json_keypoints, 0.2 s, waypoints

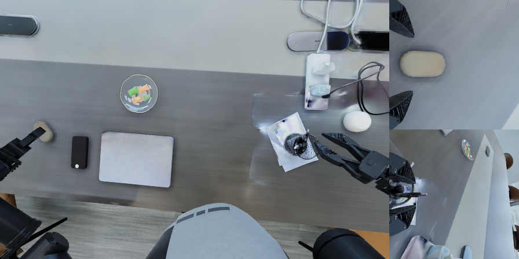R 113 -432 141, 73 45 -52, 36 -90 -26, 38. L 481 561 66, 40 14 -91, 32 -95 0, 88. Camera 290 -98 787, 0 7 -100, -35 -94 -6
{"right": {"points": [25.4, -485.9, 202.7, 102.8, -406.6, 148.4, 123.6, -458.3, 133.2]}, "left": {"points": [433.3, 544.8, 175.1, 498.4, 509.7, 66.2, 464.2, 612.4, 66.5]}}

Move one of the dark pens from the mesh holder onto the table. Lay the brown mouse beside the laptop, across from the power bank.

{"right": {"points": [21.8, -484.7, 196.2, 99.5, -405.6, 142.1, 119.9, -457.1, 126.7]}, "left": {"points": [431.9, 547.9, 174.2, 496.2, 514.3, 64.5, 462.0, 616.5, 66.0]}}
